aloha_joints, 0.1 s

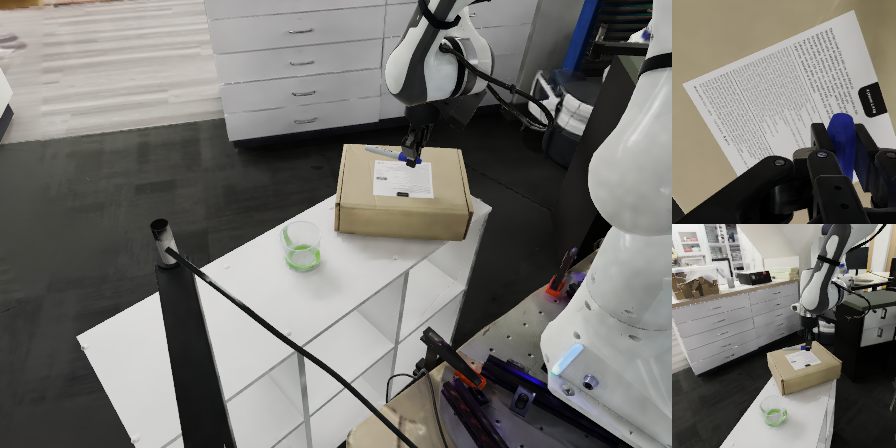R joints -15 26 0 -133 2 165 -42, 514 -143 162, 7 -2 -100, -42 91 -5, 17. Camera -82 502 769, 59 -43 -68, -59 -81 0
[-0.269, 0.462, 0.003, -2.320, 0.044, 2.879, -0.741, 0.19]

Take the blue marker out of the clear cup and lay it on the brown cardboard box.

[-0.490, 0.572, 0.148, -2.274, 0.169, 2.970, -0.891, 0.00]
